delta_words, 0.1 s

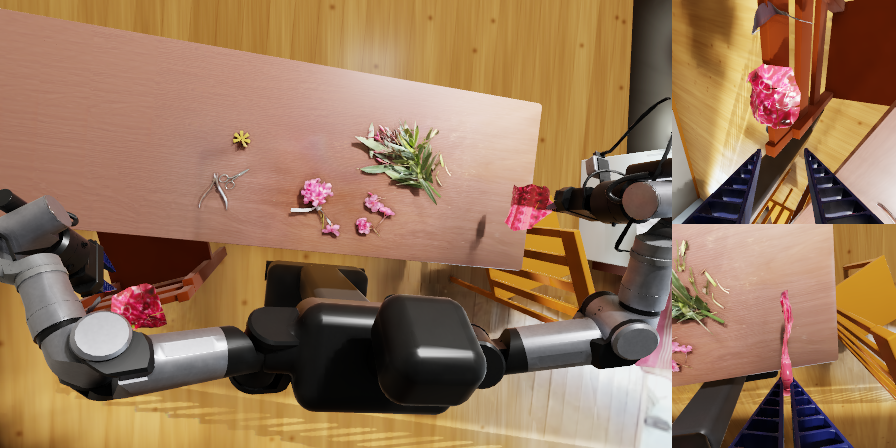R 679 851 -13, 0 100 0, 96 0 -26, 9. L -372 974 -181, 11 86 -50, -19 51 84, 45. Camera 1141, 16 98 -6, 99 -16 0

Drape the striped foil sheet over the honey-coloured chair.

R right 21 up 11 near 17 tipaway 4 ccw 1 tipright 6 close 9 L right 0 tipaway 0 open 1
